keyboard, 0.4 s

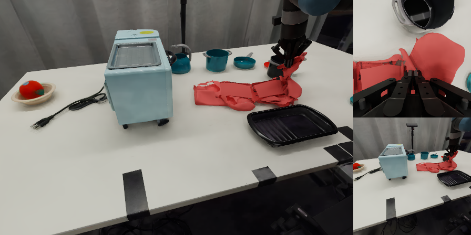R 422 280 671, 26 96 8, 96 -25 -11, 1. Camera 405, -2 63 78, 100 3 0

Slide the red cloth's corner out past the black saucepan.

> d14 f3 s2 x1
